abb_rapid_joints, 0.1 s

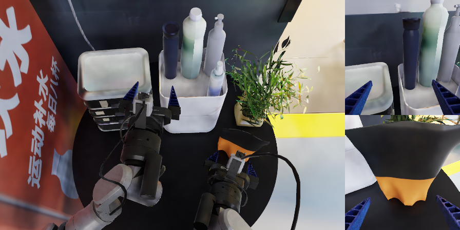R joints -3 -16 40 -121 43 77 -27, 392 -186 137, 82 -29 -50, -34 -94 -1, 103. L joints -30 21 -33 -121 -27 61 42, 535 62 356, 99 -13 -9, -13 -99 0, 96. Camera 154 7 1059, 39 1 -92, 1 -100 0
T_ROB_R: MoveAbsJ [-2.6,-15.6,39.7,-121.0,43.0,76.8,-26.7], vmax, fine, tool0;
T_ROB_R: g_MoveTo 103.2;
T_ROB_L: MoveAbsJ [-29.5,20.8,-32.6,-120.7,-27.5,61.1,41.8], vmax, fine, tool0;
T_ROB_L: g_MoveTo 95.9;

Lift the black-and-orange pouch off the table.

T_ROB_R: MoveAbsJ [-3.1,-15.7,39.9,-120.7,42.9,77.2,-26.5], vmax, fine, tool0;
T_ROB_L: MoveAbsJ [-24.4,18.5,-35.8,-126.7,-33.8,66.6,41.8], vmax, fine, tool0;
T_ROB_L: g_MoveTo 103.1;
